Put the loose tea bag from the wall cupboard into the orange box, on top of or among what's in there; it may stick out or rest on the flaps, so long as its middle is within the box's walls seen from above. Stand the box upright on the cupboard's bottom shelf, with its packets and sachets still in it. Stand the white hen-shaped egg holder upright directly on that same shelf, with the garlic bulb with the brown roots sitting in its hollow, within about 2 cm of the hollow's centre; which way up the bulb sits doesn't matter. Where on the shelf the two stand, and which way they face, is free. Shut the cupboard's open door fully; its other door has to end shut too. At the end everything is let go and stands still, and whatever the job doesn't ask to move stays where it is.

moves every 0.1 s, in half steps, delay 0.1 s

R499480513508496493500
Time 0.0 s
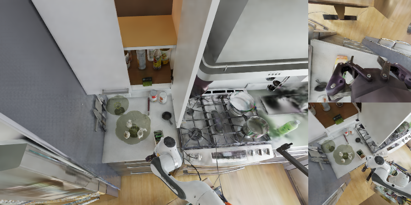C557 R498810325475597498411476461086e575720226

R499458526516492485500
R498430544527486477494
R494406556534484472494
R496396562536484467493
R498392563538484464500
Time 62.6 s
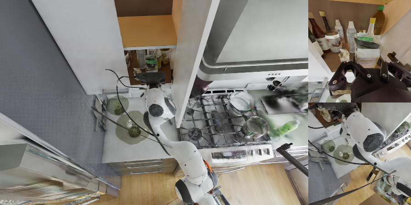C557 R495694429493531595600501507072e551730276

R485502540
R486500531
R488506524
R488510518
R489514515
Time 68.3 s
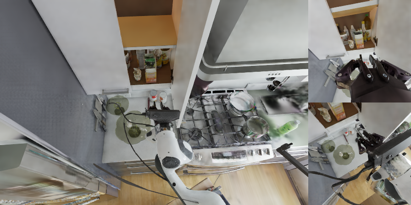C557 R503689366486528595597521509029e574721218

R521534415495494519487
R527536415493490522487
R534536410492488524490
R527534425492490518500
R537532428493486520492
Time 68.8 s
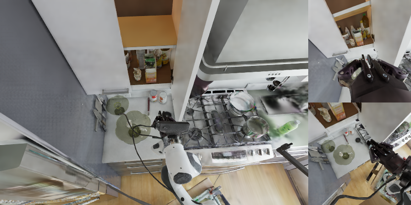C557 R509690352479527594594533512015e584727207

R544532430492482523492
R554532428490476525495
R566532432490470525500
R573530433490466525500
R563530441492468523500
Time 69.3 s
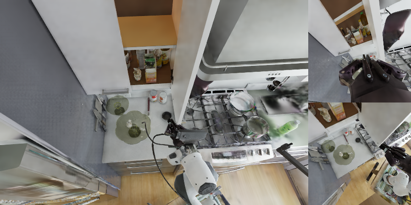C557 R520690343467526591587546518007e597734201

R563530446492468523494
R562528448492466523494
R558528450493468520500
R564526465493470516500
R566526477494472513500
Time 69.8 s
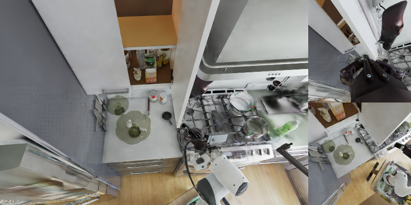C557 R536691337449522583574561529001e617746202

R570522488494476511500
R545520489496480506498
R539516506497484503498
R537510524497488499498
R543506539499492496498
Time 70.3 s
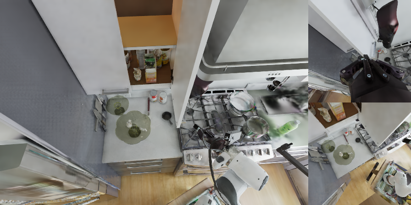C557 R552693339440519578566567534001e629756207

R527502560499492496498e528498566
R510500576500494496498e523486581
R492498569500494494498
R471496575500494494498
R458490580500496494498
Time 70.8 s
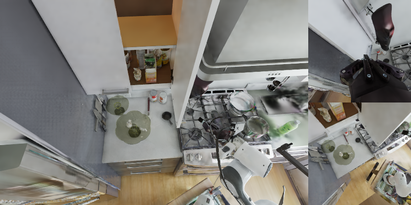C557 R557695351437519575564568536001e633756217

R462488564502500493498
R446486561502502493498e480454559
R430486557503504492498e472450556
R431486548502504495498
R417488534
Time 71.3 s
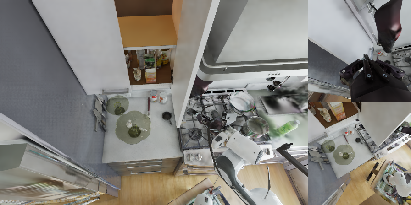C557 R549695361438521575566566536001e631750226

R408488523501506497498
R404488513500508500498
R397490510499508498498
R391494507499508498498
R391496507499508498498
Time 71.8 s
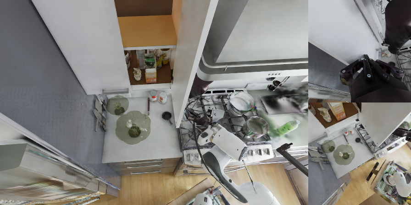C557 R536694364439520576566567535001e625743230

R387498513501510497498
R388498520501512497498
R392498525500512496498
R394498532499512496498
R395498538499512496498
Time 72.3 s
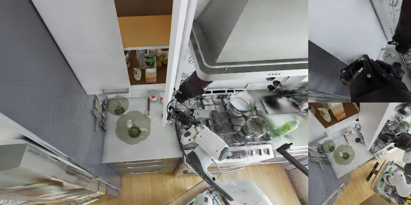C557 R518694366442520579567566533001e614734232

R399496543499512498498
R399496550499512498498
R399496556501514497498
R406496556501512497498
R409496563501512497498
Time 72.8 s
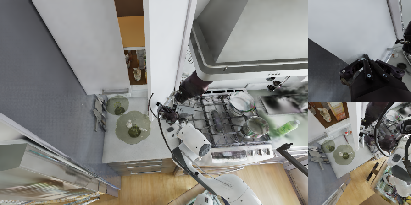C557 R500694374446522582570566529001e598725237

R411496569501512497498
R422494564500512500498
R423494573500512500498
R425494578500512500498
R436494572501510502498
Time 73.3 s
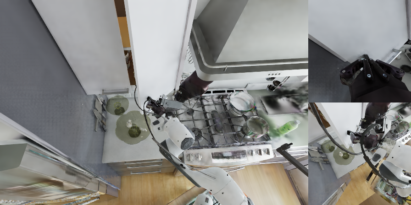C557 R488694384451523584573564525001e583720243

R433494577501510502498
R432496584501510502498
R439496571501508502498
R441496576501508502498
R443496580500508500498
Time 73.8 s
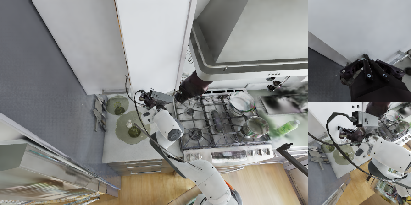C557 R481694394455523587573565521001e570719250

R456494564
R458494563503506497498
R461496560503504497498
R468496555
R473498551501504497498
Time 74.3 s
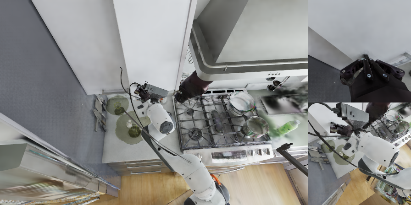C557 R475694404458522588573566519001e558721257

R478500549500506496498
R481504546500506496498
R487506539499504496498
R488508535
R491508531
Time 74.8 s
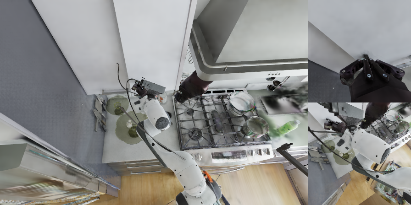C557 R472693411460520589574565518001e549724261

R491508531
R491510531497502497498
R490512530
R490512523
R489512517
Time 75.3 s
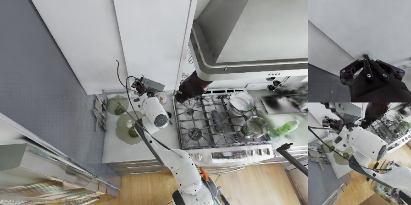C557 R472692414461520590574565518001e546725264

R490512512
R491514510
R493514509
R495514508495500498498
R495512508
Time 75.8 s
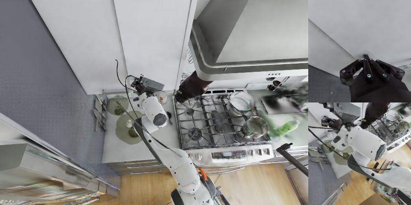C557 R471692415461521590574565517001e545726264

R496510506
R497506503
hold
hold
hold
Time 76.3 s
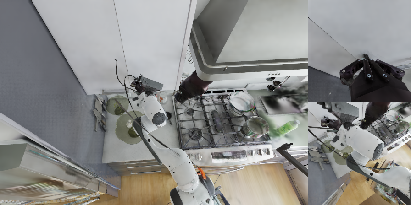C557 R470694416461522590575564516001e544727265

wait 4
R502500499
R501500502
R501500504
R501500504
R500500506
R498500507
R499500509
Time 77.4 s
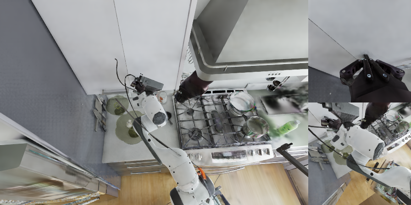C557 R471694416461522589575565516001e544727266

R497500510
R498500511
R498500511
R499500513
R498500516
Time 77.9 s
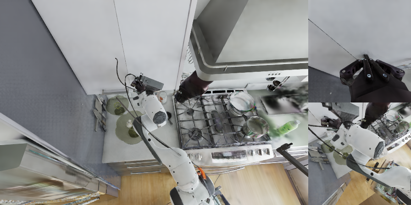C557 R471694416461523589574565516001e544727266

R498500516
R500500500500500500498
hold
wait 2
R510494477
R520490456
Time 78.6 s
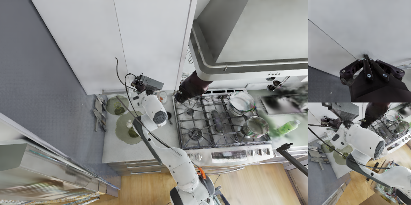C557 R470694416460523589574565516001e545727265

R530484428500500500538
R537486413497498503538
R539494412496498506535
R534506427494496507525
R528516438493496505540
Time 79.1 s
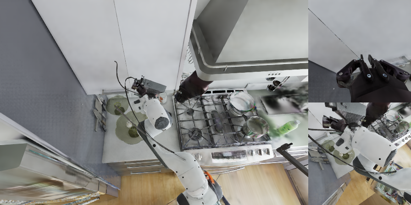C557 R476686406462521590576563517033e553723259

R520522445493496503540
R513522450493496503540
R507520452493496505534
R505518457495496504524
R505516462495498504515
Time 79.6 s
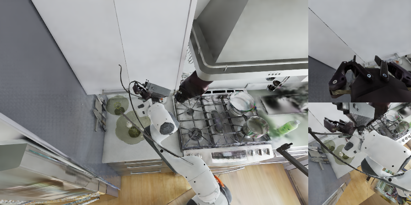C557 R479686400461522590575563517080e562720254

R506516466495498504505
R505516468494498502500
R506514470
R503516475
R501516480
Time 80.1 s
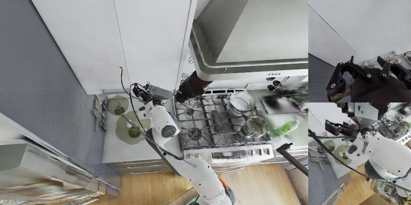C557 R480686396461523589575564517086e565720253

R501518485
R499518487
R500518489
R498516490
R498514490
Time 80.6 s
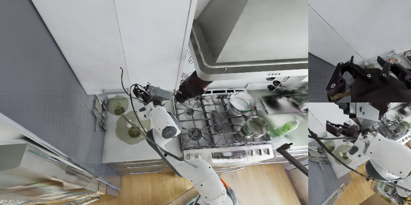C557 R480687395461523589575564516086e566720252

R499508492
R500504494
hold
hold
hold
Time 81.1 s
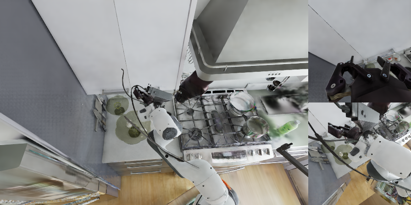C557 R481688394460524589575565516086e568719251

R497498503
R499498503
R500498504
R500498504
R500498504
R500498504
R500498504
R500498504
R499498503
R497498503
R497498503
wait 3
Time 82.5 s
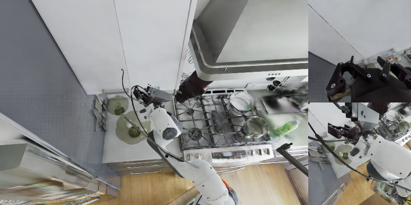C557 R480688394460524589575565516086e568719251

hold
R500496500
R500496500
hold
hold
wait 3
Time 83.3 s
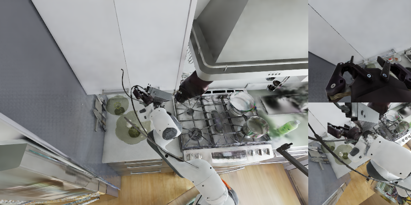C557 R480688394460523589575565516086e568719251

hold
hold
hold
hold
hold
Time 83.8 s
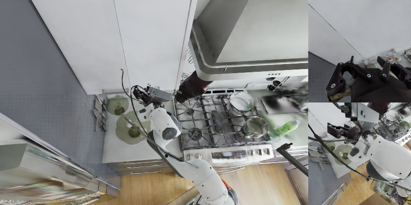C557 R480688394460523589575565516086e568720251

done
